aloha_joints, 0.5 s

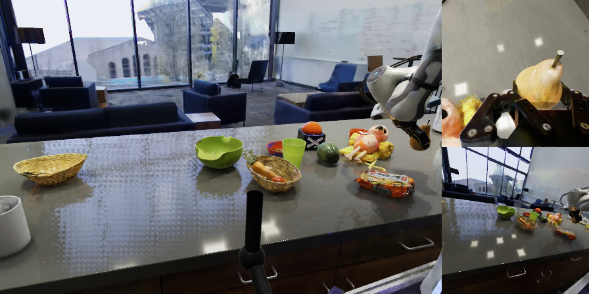R joints -15 2 -16 -136 -64 135 -49, 404 -376 120, -12 -68 -73, -93 33 -15, 63. Camera -257 660 475, 87 -34 -35, -36 -93 0
[-0.257, 0.027, -0.281, -2.375, -1.115, 2.358, -0.856, 0.71]

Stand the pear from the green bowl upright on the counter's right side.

[-0.267, 0.164, -0.297, -2.369, -1.197, 2.471, -0.724, 0.26]
